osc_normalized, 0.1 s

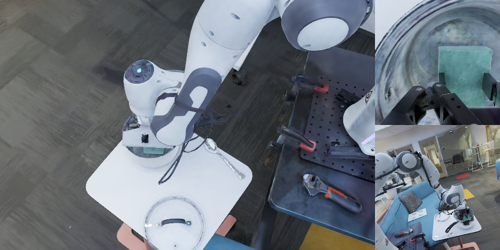R 578 175 36, -1 -1 -100, 95 30 -1, 50. Camera 313 594 974, 17 -47 -87, -94 -34 0

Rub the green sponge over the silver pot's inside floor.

[0.000, -0.002, -0.012, 0.000, 0.000, 0.000, 0.79]
